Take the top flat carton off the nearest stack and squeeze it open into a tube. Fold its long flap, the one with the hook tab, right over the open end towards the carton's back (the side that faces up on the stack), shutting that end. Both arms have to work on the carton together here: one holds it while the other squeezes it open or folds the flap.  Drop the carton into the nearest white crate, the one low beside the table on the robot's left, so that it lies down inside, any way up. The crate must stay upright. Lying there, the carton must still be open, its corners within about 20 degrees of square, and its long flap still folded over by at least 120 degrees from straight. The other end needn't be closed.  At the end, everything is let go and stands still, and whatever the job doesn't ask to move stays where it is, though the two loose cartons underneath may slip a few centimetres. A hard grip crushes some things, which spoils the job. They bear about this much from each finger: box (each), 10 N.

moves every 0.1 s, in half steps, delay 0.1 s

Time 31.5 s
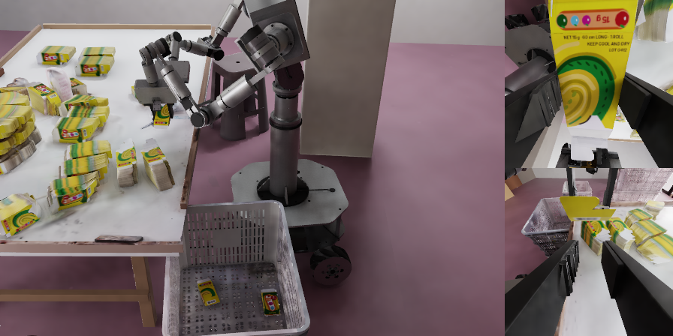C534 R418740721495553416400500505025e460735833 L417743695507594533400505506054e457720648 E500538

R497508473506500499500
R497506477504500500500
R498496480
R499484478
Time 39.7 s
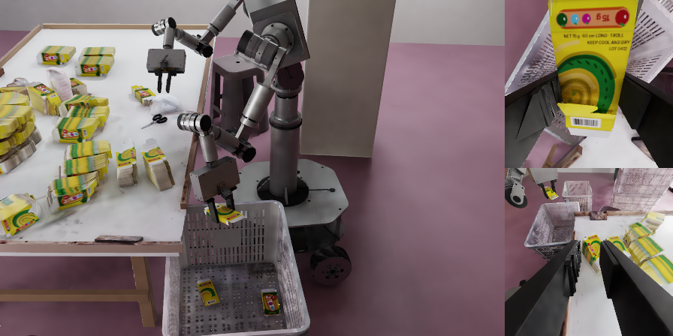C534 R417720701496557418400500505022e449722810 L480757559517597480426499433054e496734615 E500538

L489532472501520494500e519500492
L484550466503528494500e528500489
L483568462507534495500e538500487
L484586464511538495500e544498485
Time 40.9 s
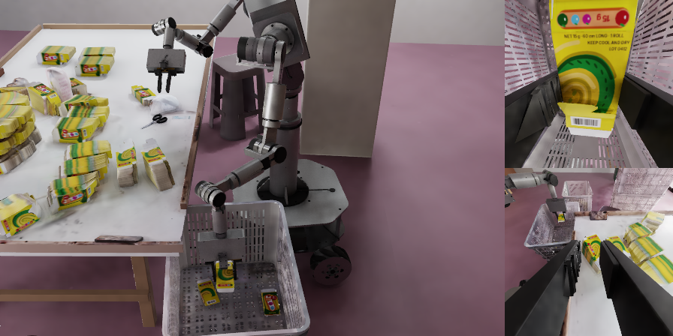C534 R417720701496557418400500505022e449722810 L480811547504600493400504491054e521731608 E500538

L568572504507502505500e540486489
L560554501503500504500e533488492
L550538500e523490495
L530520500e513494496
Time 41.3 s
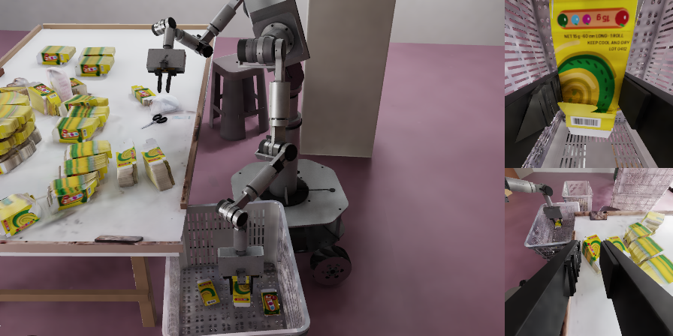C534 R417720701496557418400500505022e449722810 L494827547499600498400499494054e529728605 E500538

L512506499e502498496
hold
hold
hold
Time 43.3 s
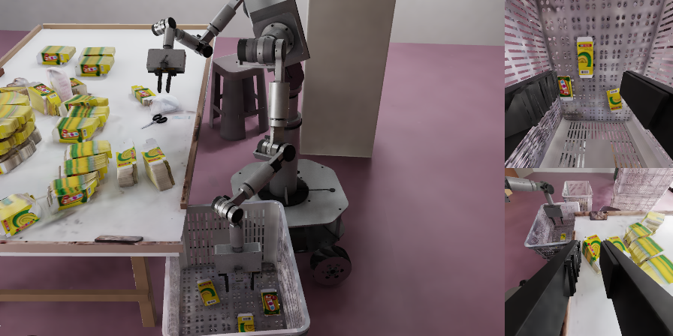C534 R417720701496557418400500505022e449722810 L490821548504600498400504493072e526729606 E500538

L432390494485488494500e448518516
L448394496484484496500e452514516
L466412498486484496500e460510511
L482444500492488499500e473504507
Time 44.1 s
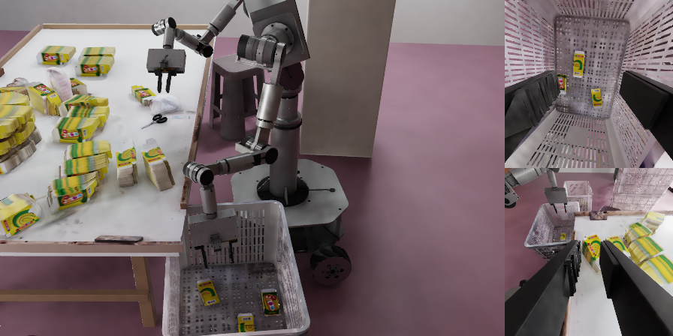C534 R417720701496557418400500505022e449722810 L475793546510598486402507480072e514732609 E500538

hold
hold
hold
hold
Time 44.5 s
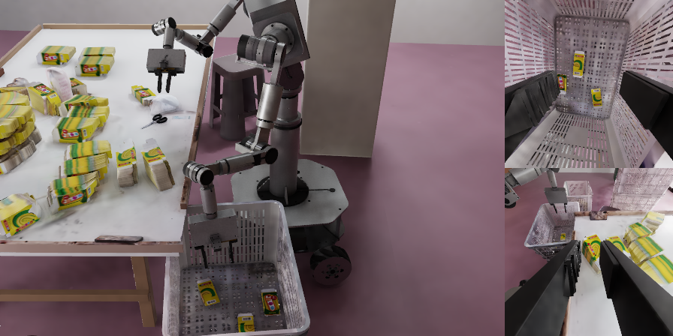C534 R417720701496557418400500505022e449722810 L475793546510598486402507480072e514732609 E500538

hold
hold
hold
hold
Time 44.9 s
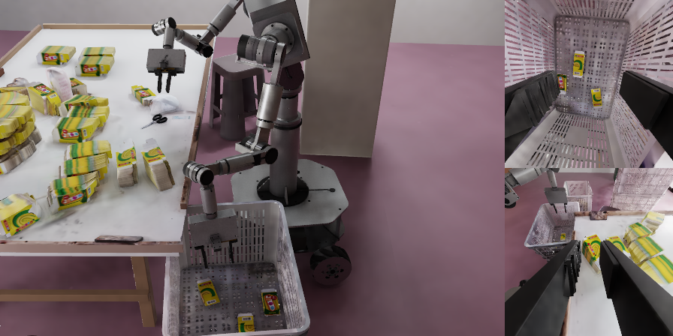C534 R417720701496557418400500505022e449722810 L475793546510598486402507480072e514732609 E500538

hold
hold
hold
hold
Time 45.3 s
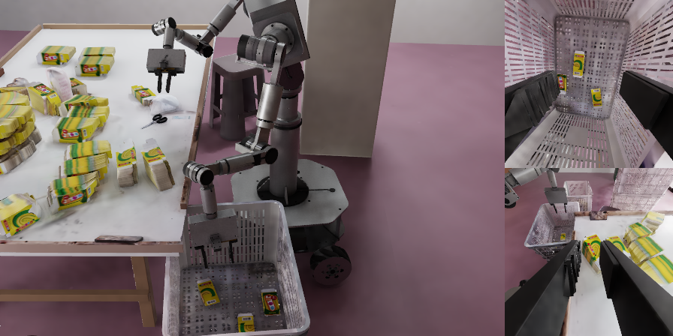C534 R417720701496557418400500505022e449722810 L475793546510598486402507480072e514732609 E500538

done
